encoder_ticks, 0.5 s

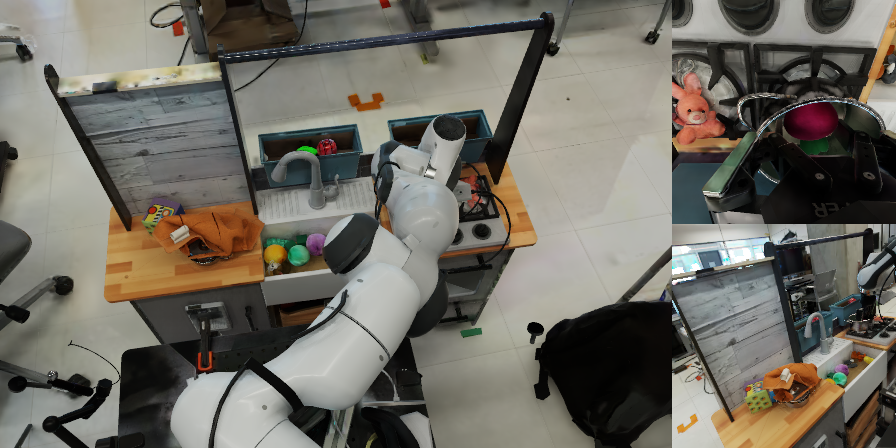R joints -45 85 27 -48 -26 140 -30, 701 -394 65, 23 2 -97, -7 100 0, 66. Camera -139 -80 1271, 53 -6 -84, -12 -99 0
1537,3012,2355,1501,1758,3638,1706,66

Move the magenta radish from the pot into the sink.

1545,3034,2356,1532,1762,3636,1700,13
